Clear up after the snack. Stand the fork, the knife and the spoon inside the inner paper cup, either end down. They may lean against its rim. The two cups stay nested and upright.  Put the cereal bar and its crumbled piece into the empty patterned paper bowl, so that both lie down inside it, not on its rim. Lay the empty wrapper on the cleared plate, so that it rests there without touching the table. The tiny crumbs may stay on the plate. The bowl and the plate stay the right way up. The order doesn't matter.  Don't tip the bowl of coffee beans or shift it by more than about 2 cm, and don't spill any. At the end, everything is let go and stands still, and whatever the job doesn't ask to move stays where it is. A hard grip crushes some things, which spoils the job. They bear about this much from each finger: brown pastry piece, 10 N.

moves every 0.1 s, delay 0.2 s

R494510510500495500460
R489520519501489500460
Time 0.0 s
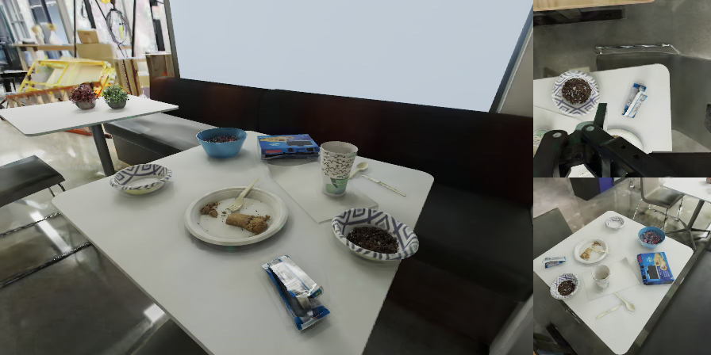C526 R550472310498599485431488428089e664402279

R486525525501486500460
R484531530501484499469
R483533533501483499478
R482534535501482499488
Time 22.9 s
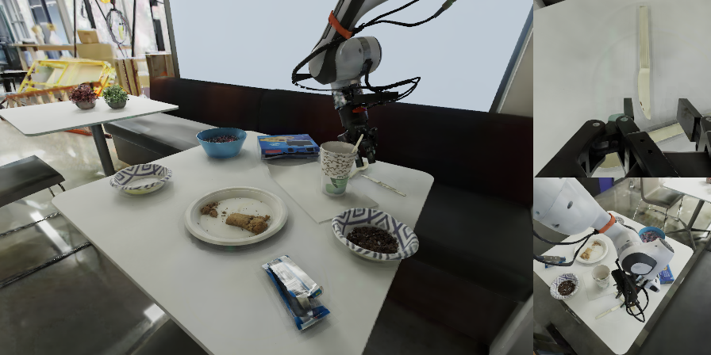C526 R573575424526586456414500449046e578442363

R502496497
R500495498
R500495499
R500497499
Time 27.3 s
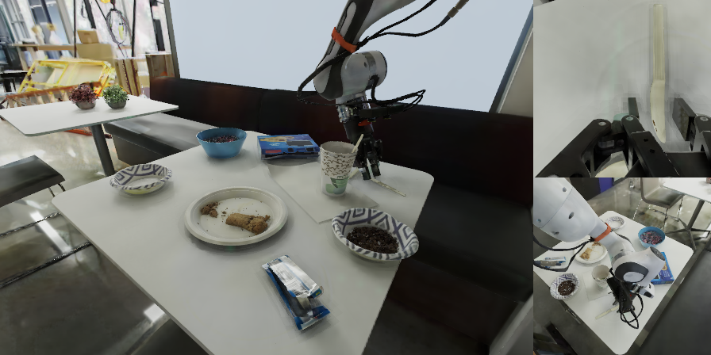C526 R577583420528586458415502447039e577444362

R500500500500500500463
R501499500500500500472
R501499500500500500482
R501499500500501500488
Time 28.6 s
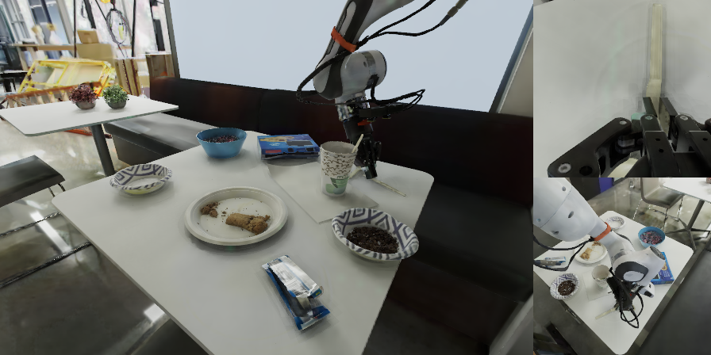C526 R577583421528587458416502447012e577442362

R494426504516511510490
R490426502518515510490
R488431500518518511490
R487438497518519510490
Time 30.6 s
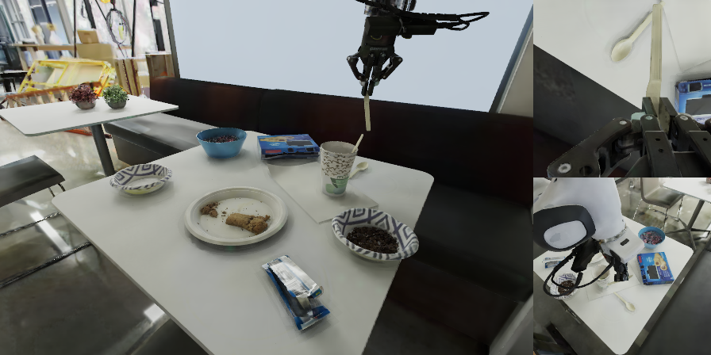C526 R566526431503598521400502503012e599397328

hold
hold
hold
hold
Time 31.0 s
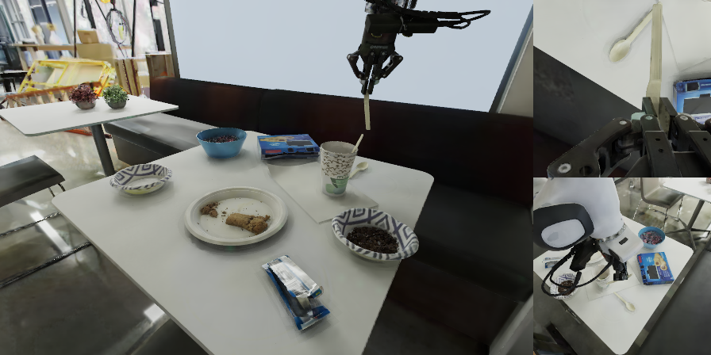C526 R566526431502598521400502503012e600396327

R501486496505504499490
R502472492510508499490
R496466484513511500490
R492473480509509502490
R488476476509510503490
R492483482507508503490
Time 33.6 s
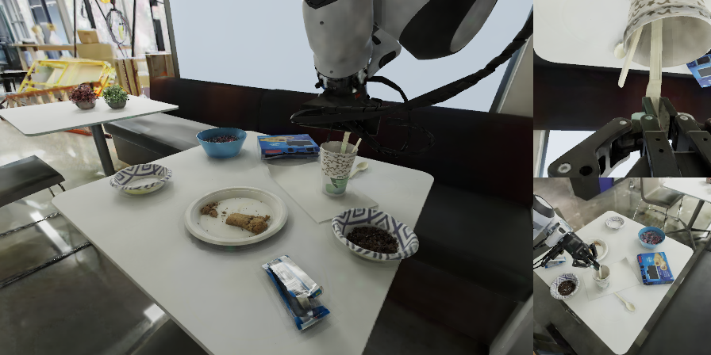C526 R549540402535565567411499546012e580403313

R494525511501500498518
R495515510500500499518
R495509509500500499511
R495507507
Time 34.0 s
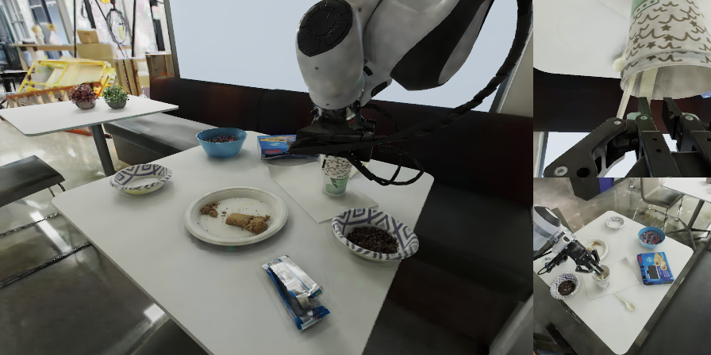C526 R548549403535563569411500546023e571410312

R496507506
R497507505
R499505504
R499503502
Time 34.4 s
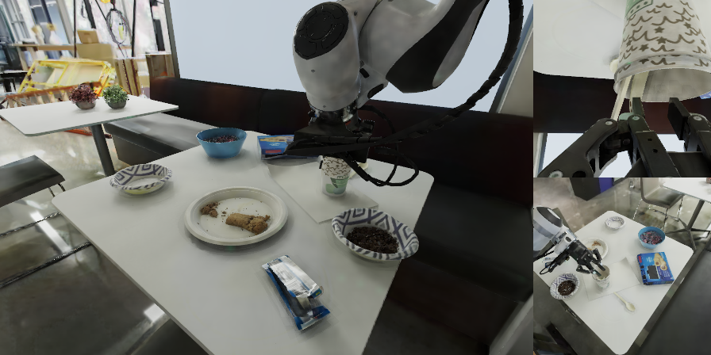C526 R547550404535563569411500546030e570411313

hold
hold
hold
R496481492498501500500
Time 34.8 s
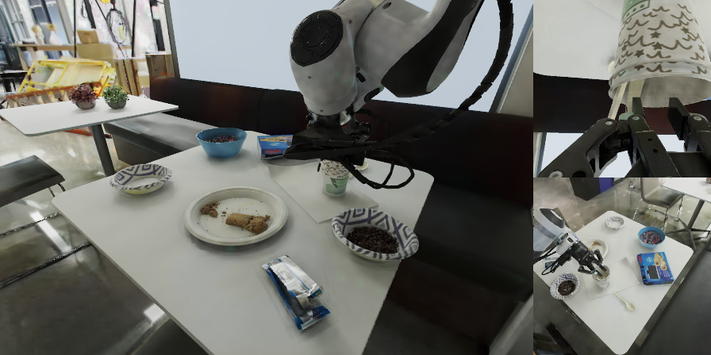C526 R547551405536563569411500546030e569413314

R491463486497501501500
R489450497491502505527
R490442509484504509527
R496447522479505511525
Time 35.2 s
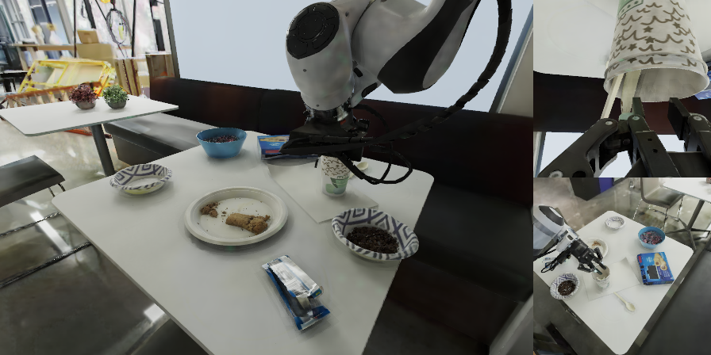C526 R544548405535564568411501546031e572410314

R502454532476505513516
R507472532476505515507
R509487528476504515500
R513505522477504515500
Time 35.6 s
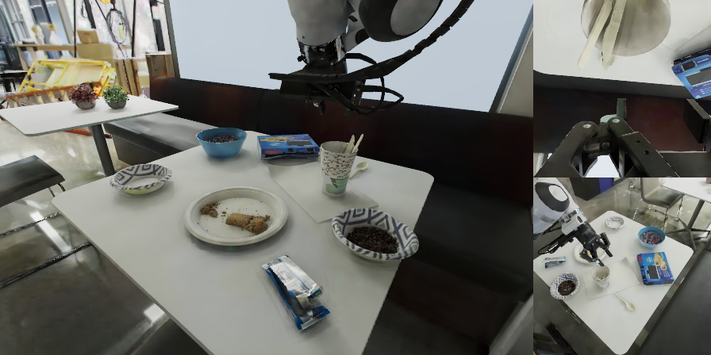C526 R542534413532579552414501551057e584402320

R515516519478503515500
R518526516479503515500
R520533516480503514500
R514528512486503510500
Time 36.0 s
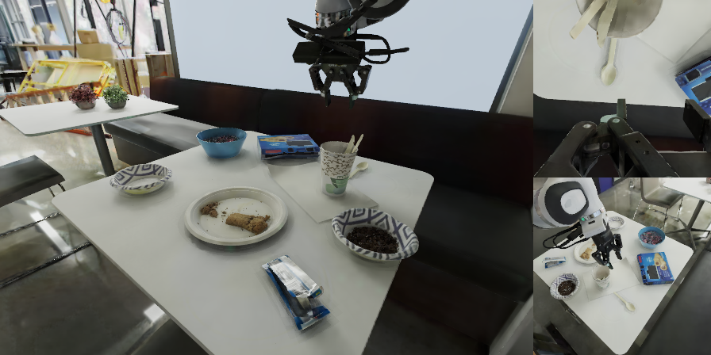C526 R548533421520594529416501555057e591401328

R514531512486503510500
R514534510486503510500
R512531509487502510500
R517533511486503510500
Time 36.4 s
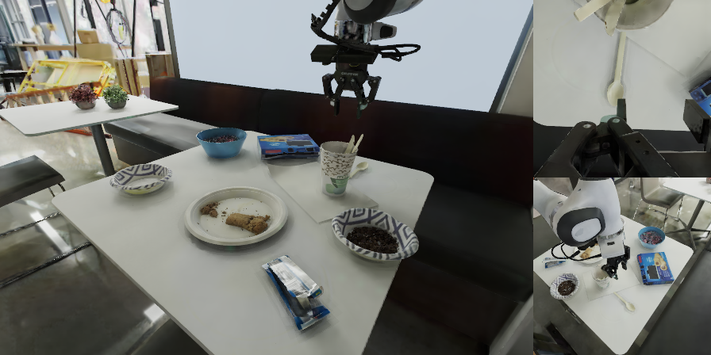C526 R554541426509599512418500558057e593404337

R519535511484504511500
R516531509485503509500
R517533511484503510500
R516535511483503511500
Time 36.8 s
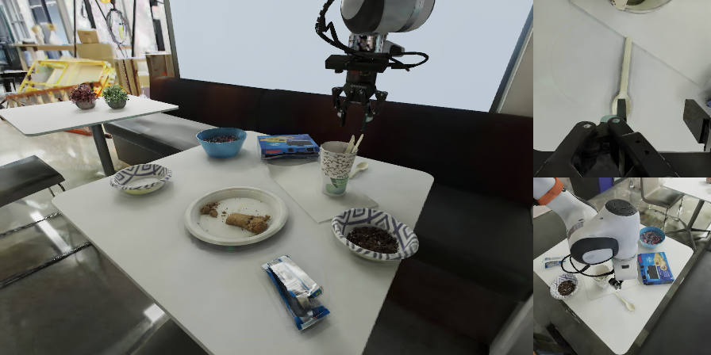C526 R561551429498600499420499560057e596409347

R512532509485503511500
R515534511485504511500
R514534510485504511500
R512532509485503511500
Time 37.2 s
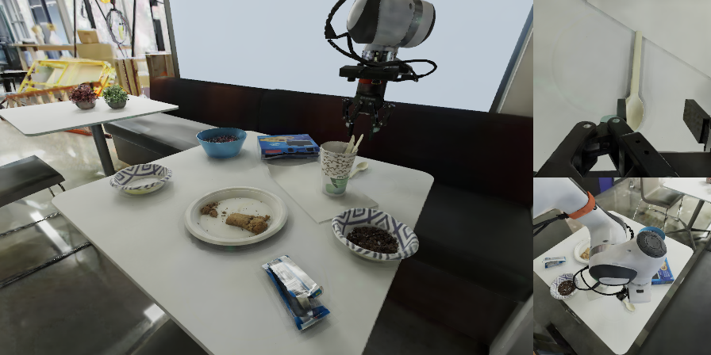C526 R568559433488598485422500562057e600416358

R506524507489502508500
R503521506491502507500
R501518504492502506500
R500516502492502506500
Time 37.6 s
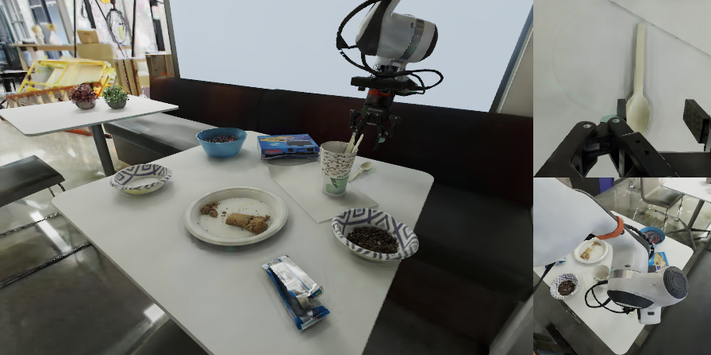C526 R574567436478594474423500564057e605424367

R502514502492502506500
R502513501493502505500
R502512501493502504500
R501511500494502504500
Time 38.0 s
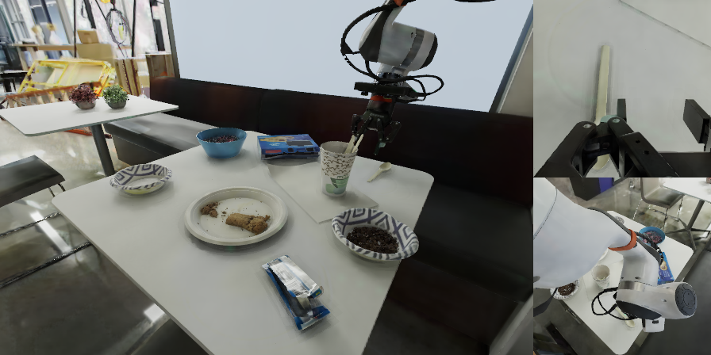C526 R575571438473591469424499565057e608430371

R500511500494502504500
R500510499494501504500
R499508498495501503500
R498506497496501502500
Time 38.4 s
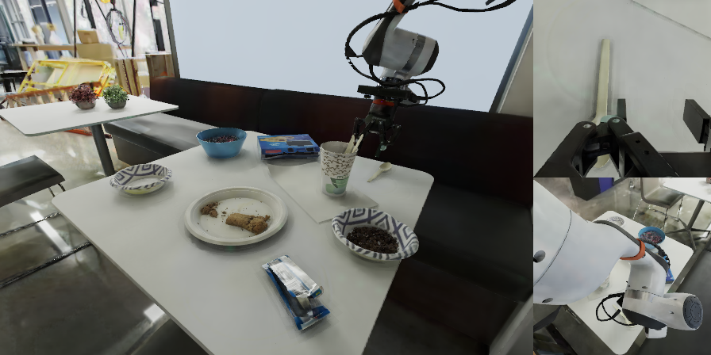C526 R577573439469589466425499566057e610434374

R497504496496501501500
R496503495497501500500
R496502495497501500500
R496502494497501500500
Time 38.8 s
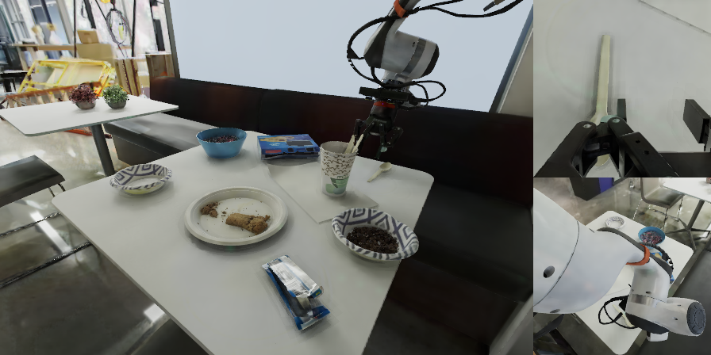C526 R578575440468588465425499566057e611436375

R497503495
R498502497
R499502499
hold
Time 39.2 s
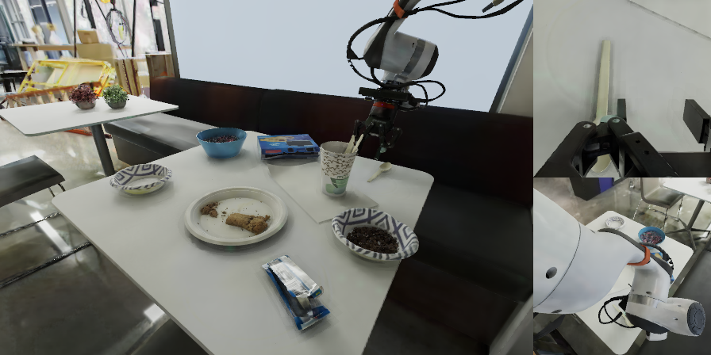C526 R577575439467587463425500566057e611436375

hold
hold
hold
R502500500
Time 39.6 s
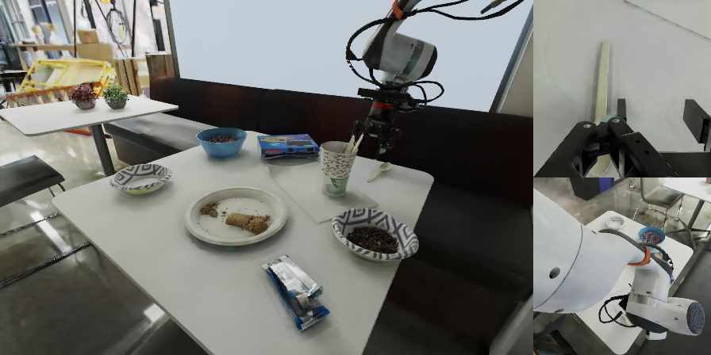C526 R576575439467586463425500567057e611437376

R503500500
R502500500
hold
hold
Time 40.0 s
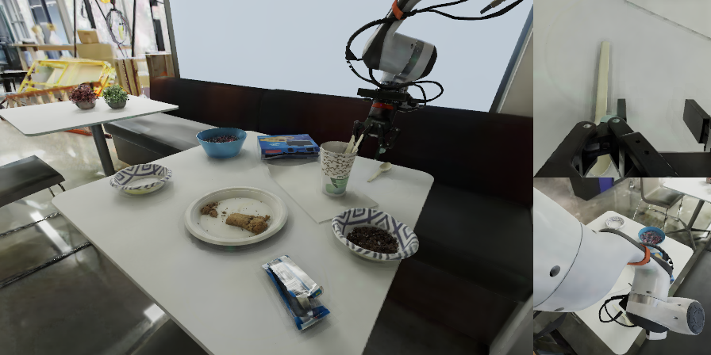C526 R576575439467587463426501567057e610437376

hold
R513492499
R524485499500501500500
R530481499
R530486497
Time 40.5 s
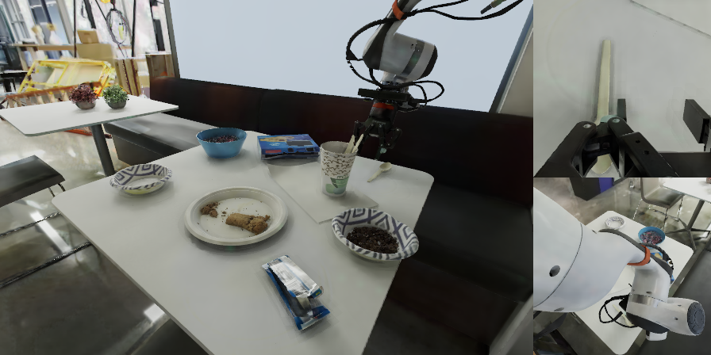C526 R578575439467587463426501567057e611437376

R527492494500500502500
R523499491
R520502490
R516502491
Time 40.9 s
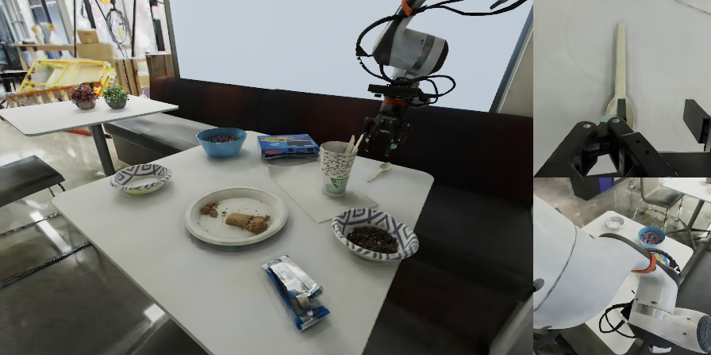C526 R586573441467587463428502569057e613435375

R513502492
R512502493501499502500
R511503493
R512504494
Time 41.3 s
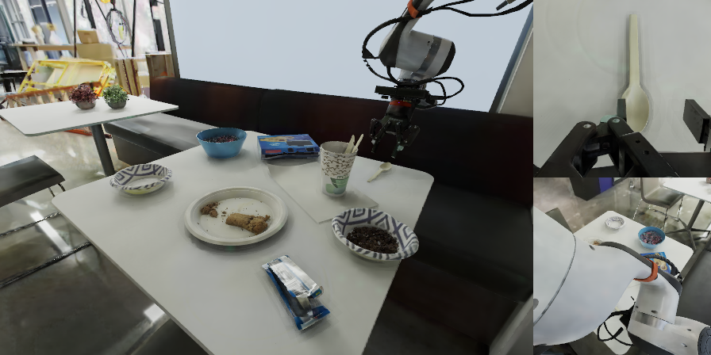C526 R590574440467587463428502569057e615435376

R511504494
R508503495
R505502495
R503502496
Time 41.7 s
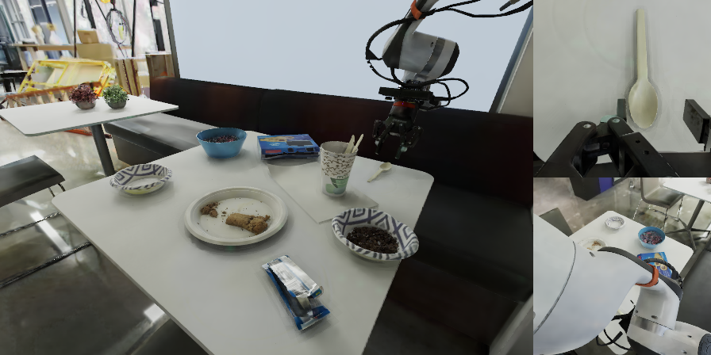C526 R593575439467587463428502569057e616435376

R502501496
R502501496
R502501496
R501500498
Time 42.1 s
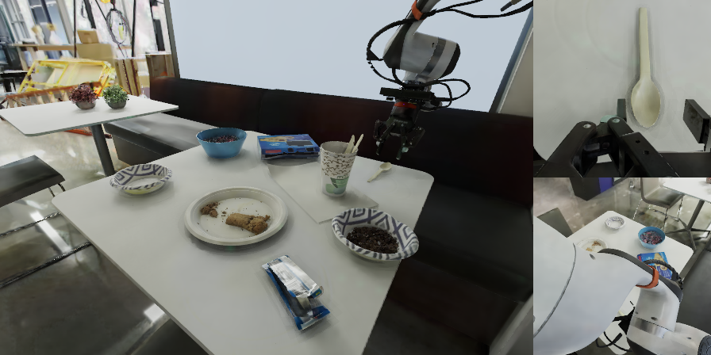C526 R593575439467586462428502569057e616435376

hold
R498498500
R497497500
R498497500
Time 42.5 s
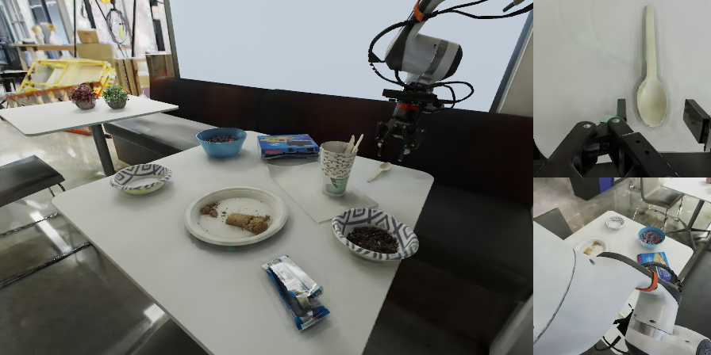C526 R594576438466586463427501568057e617435376

R499497500
R500498500
hold
hold
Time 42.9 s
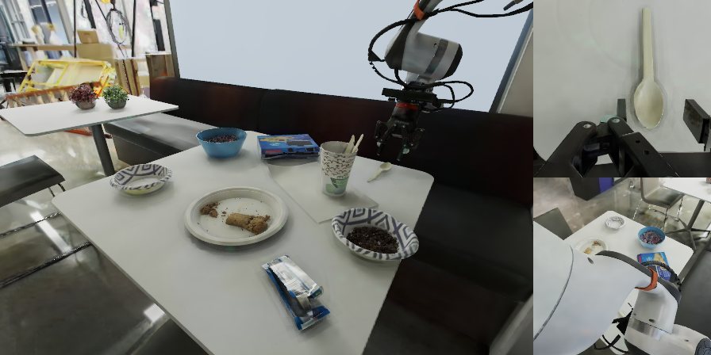C526 R594575438466587463427500568057e617435376

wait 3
R498503501
R497505501
R497506501
R496508500
R496511499
R497511499
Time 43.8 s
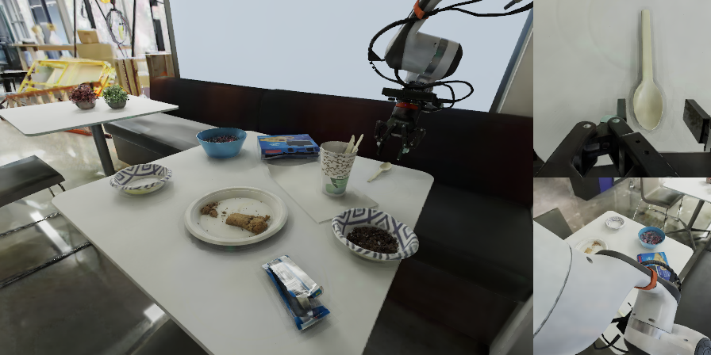C526 R593575438465586463427500569057e617434376

R497512499
R497513499
R497512500
R497513499
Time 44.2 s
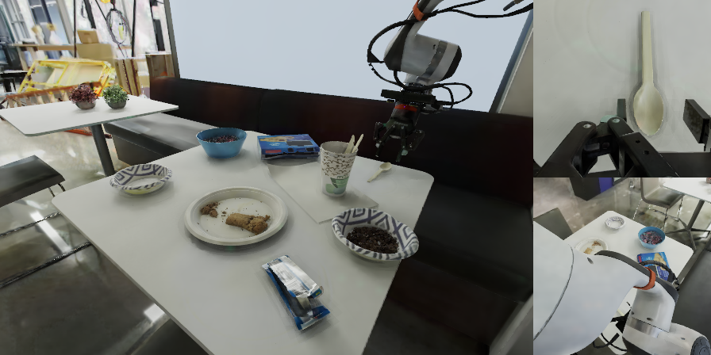C526 R592576437465586463427500569057e617435376

R497514499
R497513499
R497513499
R496514499
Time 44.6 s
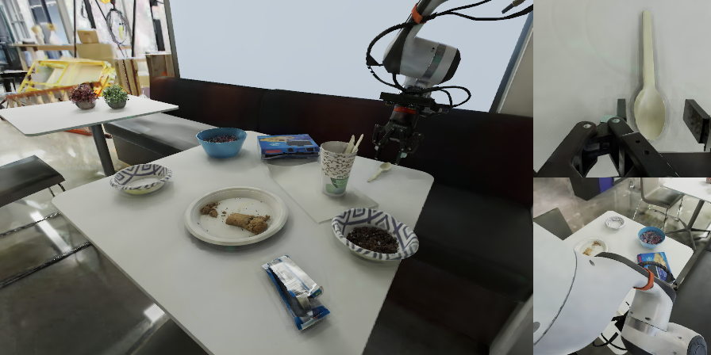C526 R592578436465586463428500569057e617436376

R497512500
R498512501
R499512501
R499513502
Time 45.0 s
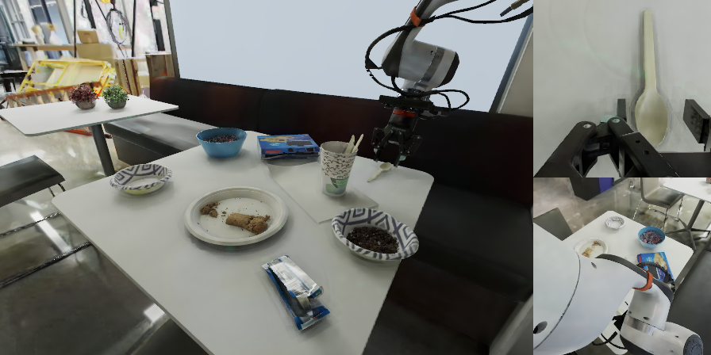C526 R591580436465586463428500569057e616436376

R499513502
R499513503
R499513503
R499513504
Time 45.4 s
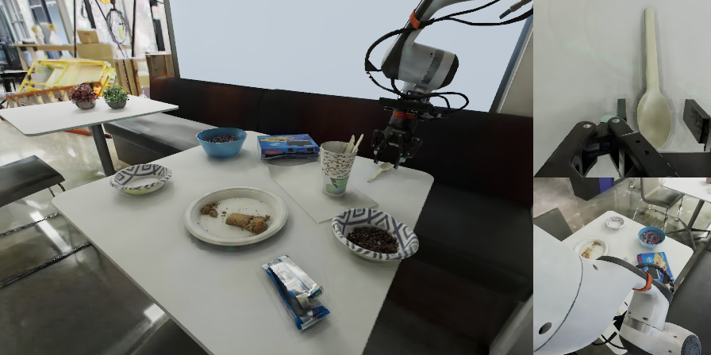C526 R591581435465586463428500569057e616437377

R498514504
R498514505
R498514505
R498514506
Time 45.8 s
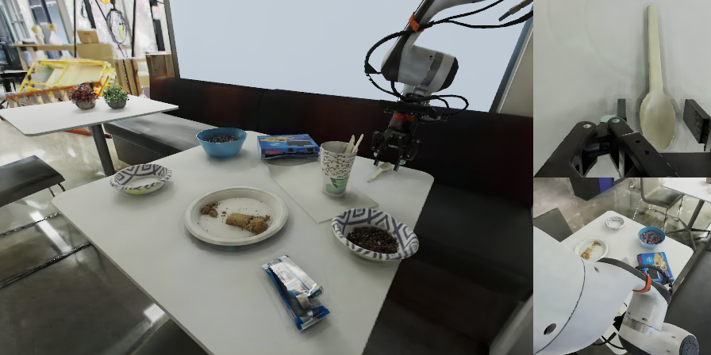C526 R591583435465586463428500569057e616438377

R498514506
R498515507
R498517507
R499518507
R500500500500500500500
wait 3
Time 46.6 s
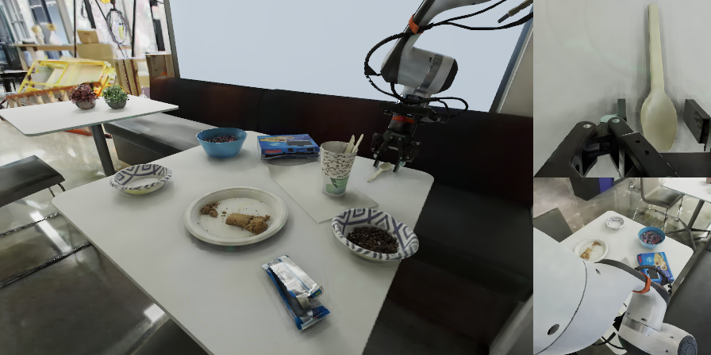C526 R591584434465586464428500569057e616439377

R501500500500499500460
R501500500500499500460
R501500499500499500460
R501502498500499499460
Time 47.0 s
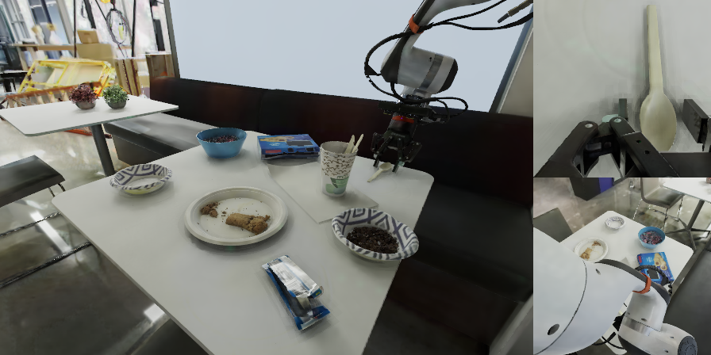C526 R591584435465586464428500570050e616439377

R501503498500500499464
R501502499500500499470
R501502499500500499470
R501502499500500499470
